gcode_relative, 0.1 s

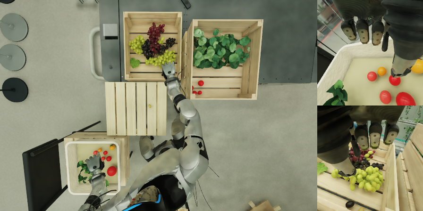R 342 -286 219, 19 14 -97, 92 -38 12, 31, tips -20 70 141, -21 117 145, -20 81 88, -31 82 80, -48 89 77. L 123 351 270, -13 18 -97, 99 -7 -15, 46, tips 4 64 143, 3 125 144, 11 84 89, 24 88 82, 39 94 78. Camera 252 -172 987, -8 6 -99, -56 -83 0

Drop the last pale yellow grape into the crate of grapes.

T1 G91 G1 X0.5 Y0.6 Z0.4 A0.0 B0.0 C0.0 S34.4
T2 G91 G1 X0.0 Y0.0 Z0.0 A0.0 B0.0 C0.0 S49.2
